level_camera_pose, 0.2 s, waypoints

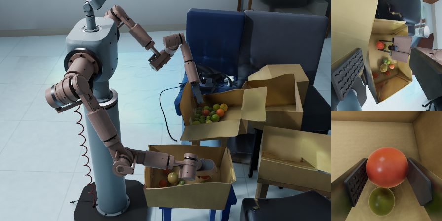R 195 1319 1357, 27 82 51, 96 -22 -16, 50. L 169 998 1551, 27 75 -60, -14 -59 -80, 61. Camera 1400, 0 56 83, 100 0 0
R549830589527582551596478484050 L542750638527575440486441420061

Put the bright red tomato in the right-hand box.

R551832591528581551596477483050 L542749637527575439485441421061
